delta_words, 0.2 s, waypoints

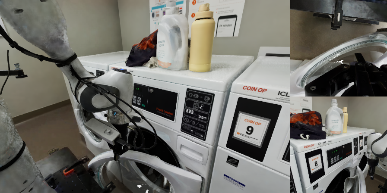R -134 440 419, -16 98 -10, -80 -7 59, 0. Camera 165, -2 40 92, 100 5 0

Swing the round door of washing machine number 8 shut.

R right 11 down 43 tipaway 0
